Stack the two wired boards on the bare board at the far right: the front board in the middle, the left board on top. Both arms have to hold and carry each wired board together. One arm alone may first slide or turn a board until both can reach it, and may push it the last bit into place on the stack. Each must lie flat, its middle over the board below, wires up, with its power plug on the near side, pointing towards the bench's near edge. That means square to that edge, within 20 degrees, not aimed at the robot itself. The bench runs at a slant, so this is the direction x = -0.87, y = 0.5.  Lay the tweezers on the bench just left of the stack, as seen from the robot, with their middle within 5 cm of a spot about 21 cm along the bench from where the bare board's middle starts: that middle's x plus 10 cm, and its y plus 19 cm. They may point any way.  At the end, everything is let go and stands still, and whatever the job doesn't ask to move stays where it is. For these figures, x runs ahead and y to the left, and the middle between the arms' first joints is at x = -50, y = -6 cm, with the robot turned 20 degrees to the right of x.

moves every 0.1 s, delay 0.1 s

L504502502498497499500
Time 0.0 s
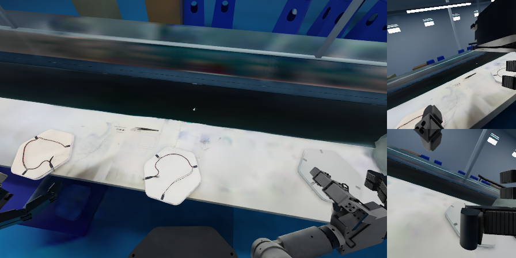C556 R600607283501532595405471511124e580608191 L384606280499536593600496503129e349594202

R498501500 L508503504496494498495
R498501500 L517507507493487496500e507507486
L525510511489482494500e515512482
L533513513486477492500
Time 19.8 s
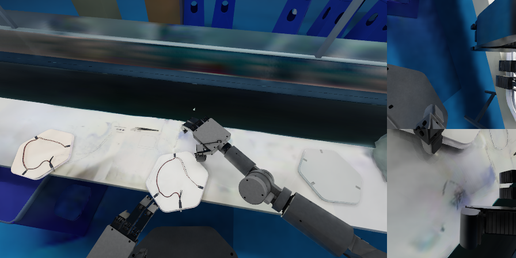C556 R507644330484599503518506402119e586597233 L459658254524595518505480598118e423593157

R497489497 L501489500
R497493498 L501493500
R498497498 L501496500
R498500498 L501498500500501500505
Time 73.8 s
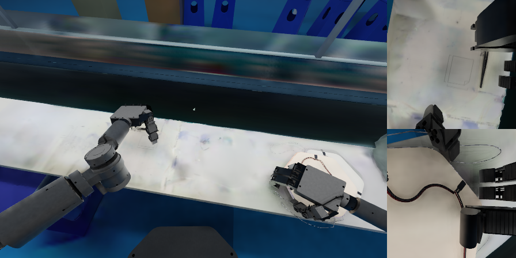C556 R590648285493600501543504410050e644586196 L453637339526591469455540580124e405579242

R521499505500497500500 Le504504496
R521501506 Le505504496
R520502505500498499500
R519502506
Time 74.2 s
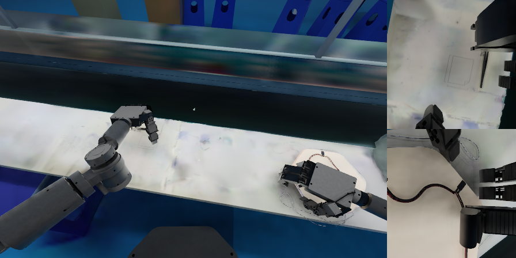C556 R598648287493600500546503411050e645584200 L453637339526591469455540580124e406580242

R517500506
R514500505
R513500505
R514500506
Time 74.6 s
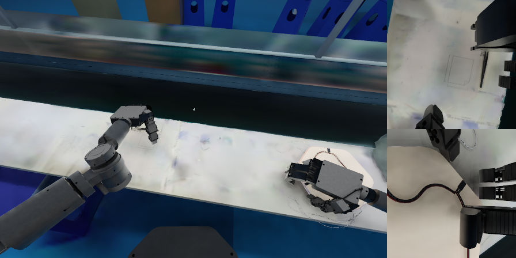C556 R605649289493600500547503412050e645583205 L453637339526591469455540580124e406580242

R514500505
R511499504
R510500504
R507500503
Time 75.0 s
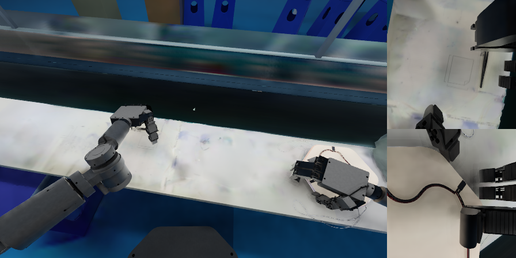C556 R610648291493600501546504411050e645582209 L453637339526591469455540580124e406580241

R504500502
R502500501
hold
hold
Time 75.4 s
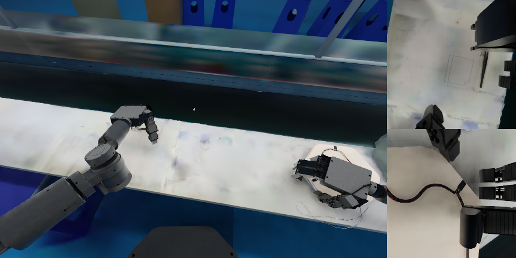C556 R611648292493600501546504411050e645581210 L453637339526591469455540580124e406580241

hold
R501499500
hold
R500498500
R499496500
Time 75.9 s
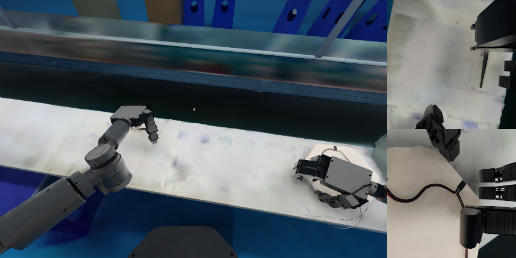C556 R611648292493600501546504411050e645581210 L453637339526591469455540580124e406580241

R500495500
R500495500
R500495500
R500495499
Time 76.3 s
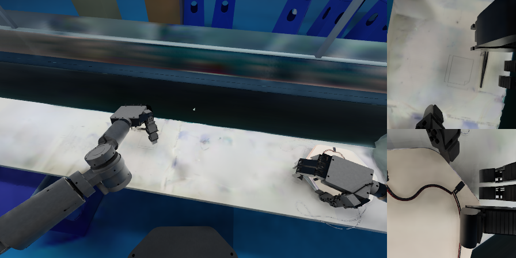C556 R611646292494600501547504412050e646581209 L453637339526591469455540580124e406580241

R500496499
R500496500
R500497500
R500498500
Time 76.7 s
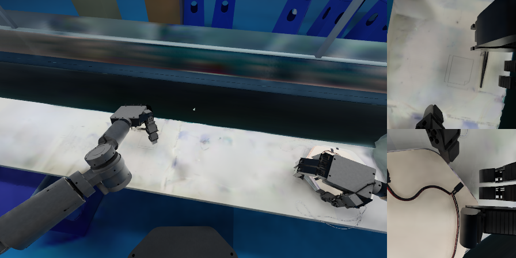C556 R611644292494600501547504412050e647580208 L453637339526591469455540580124e406580241

hold
hold
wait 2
R502499500
R504500501
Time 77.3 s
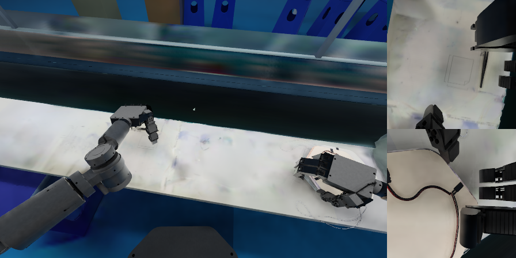C556 R611644292494600501546504412050e647580208 L453637339526591469455540580124e406580241

R508500503
R512499504
R513499504
R513499505
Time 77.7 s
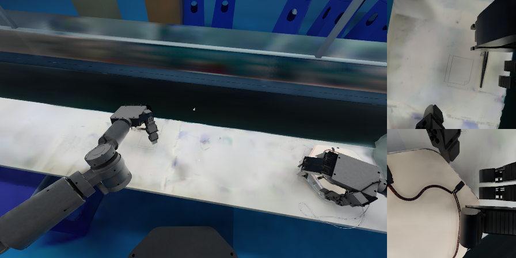C556 R616644293494600501546503411050e647579212 L453637339526591469455540580124e406580241

R513500505
R513499505
R509496503
R506494503
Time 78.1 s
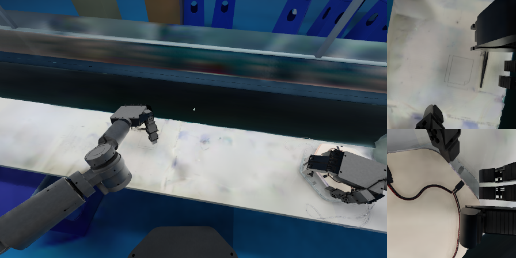C556 R620644295494600501546504411050e647577215 L453637339526591469455540580124e406580241

R500487501
R496479499
R499479499500505501500
R502480500499510502500
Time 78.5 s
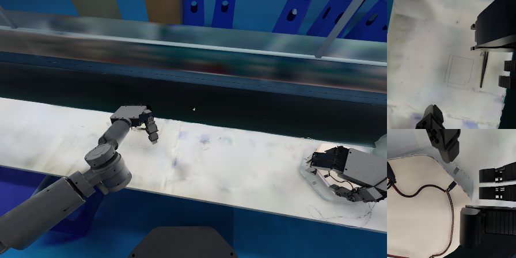C556 R620636295493600501544504410050e650575209 L453637339526591469455540580124e406580241

R510486502496520503511
R517492505495528503510
R521495506494531504513
R521497505493532504510
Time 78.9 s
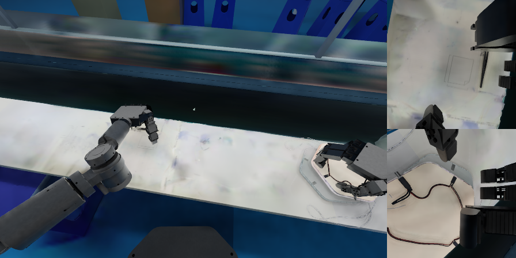C556 R626631298487599498508499400062e653574194 L453637339526591469455540580124e406580241

R522495506494533504514
R522496506494533504510e499497478
R522496507494533504513
R523494508494532503510
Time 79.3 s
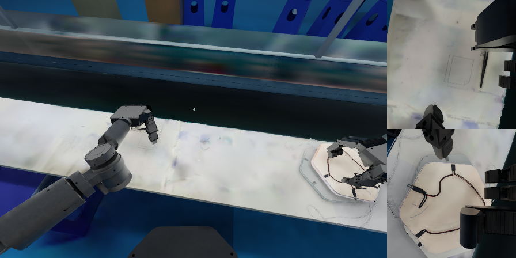C556 R636628302480598498459490409079e653572185 L453637339526591469455540580124e406580241

R521494507494532504513
R521494507494533505510
R521494508494533505513e507493535
R521492510495532504510e503497543
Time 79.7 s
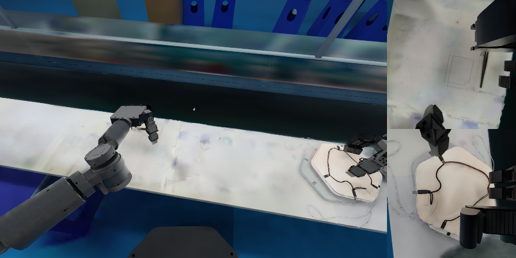C556 R645627305471596500423477441096e655571193 L453637339526591469455540580124e406580241

R523491510494533503513
R520491510494533505510
R519491510495533505513
R521492509495533505510e465524549
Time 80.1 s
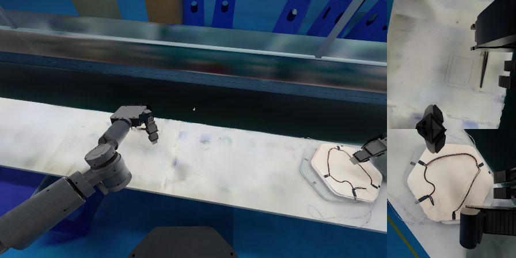C556 R655624309468594507406469488112e649575212 L453637339526591469455540580124e406580241

R515497509496527504510e463522542
R510503508497522504507
R505506504498512502500
R501506503500504501500e484511505
